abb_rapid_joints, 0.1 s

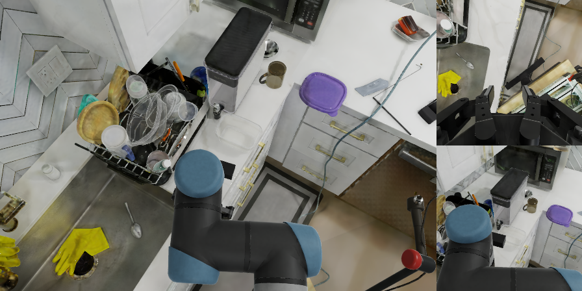R joints -204 -114 117 -95 -89 15, 357 -4 305, 5 0 -100, -62 -78 -3, 45. Camera 162 31 1048, 42 -15 -90, -35 -94 0
MoveAbsJ [-203.6,-114.2,116.5,-95.1,-88.8,14.7], vmax, fine, tool0;
g_MoveTo 44.8;

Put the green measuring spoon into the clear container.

MoveAbsJ [-204.9,-107.4,115.4,-105.6,-86.5,9.2], vmax, fine, tool0;
g_MoveTo 26.3;
